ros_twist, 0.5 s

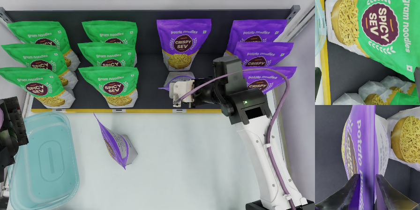R 456 -112 268, 38 63 -68, 87 2 50, 14. L 338 398 330, 50 62 -61, 77 1 64, 85. Camera 181 -22 902, 32 2 -95, 2 -100 -1

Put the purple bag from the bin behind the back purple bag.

right_twist: {linear: {x: 0.000, y: 0.001, z: 0.000}, angular: {x: 0.00, y: 0.00, z: 0.00}}
right_gripper: {position: 0.000}
left_twist: {linear: {x: 0.000, y: 0.000, z: 0.000}, angular: {x: 0.00, y: 0.00, z: 0.00}}
left_gripper: {position: 0.085}
